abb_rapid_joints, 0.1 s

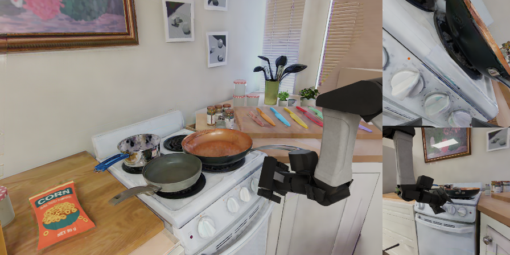R joints -20 141 50 71 -12 -56, 474 -177 -19, 93 -13 -33, 17 -65 74, 74. Camera 150 441 438, 71 -62 -34, -68 -73 -7
MoveAbsJ [-20.4,140.9,50.1,70.9,-11.6,-55.6], vmax, fine, tool0;
g_MoveTo 74.0;

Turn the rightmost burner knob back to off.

MoveAbsJ [-21.9,148.7,50.5,78.9,-11.8,-91.6], vmax, fine, tool0;
g_MoveTo 73.9;
